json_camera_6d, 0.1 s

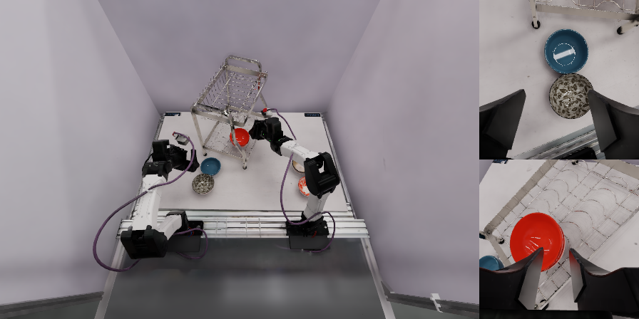R 75 -156 1034, -49 -48 73, 87 -18 47, 35. L -241 13 907, 35 -23 91, 93 20 -30, 85. Camera 982, -2 -52 -86
{"right": {"position": [0.075, -0.156, 1.034], "rotation": [0.096, -0.857, -0.506, 0.866, -0.179, 0.466], "gripper": 0.035}, "left": {"position": [-0.241, 0.013, 0.907], "rotation": [0.116, -0.953, -0.280, 0.931, 0.203, -0.303], "gripper": 0.085}}

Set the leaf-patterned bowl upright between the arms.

{"right": {"position": [0.077, -0.157, 1.032], "rotation": [0.097, -0.857, -0.506, 0.866, -0.178, 0.467], "gripper": 0.036}, "left": {"position": [-0.241, 0.014, 0.909], "rotation": [0.116, -0.953, -0.281, 0.930, 0.203, -0.306], "gripper": 0.082}}
